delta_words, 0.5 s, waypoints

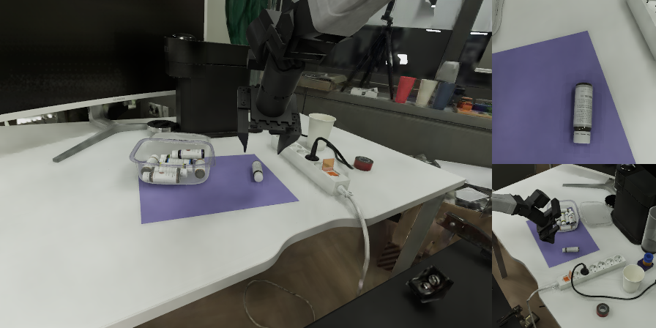R 54 197 499, -6 77 64, 100 0 9, 68. Camera 307, 4 43 90, 100 -10 0

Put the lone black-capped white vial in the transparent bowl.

R right 6 down 25 away 8 tipnear 2 cw 3 tipright 1 open 1
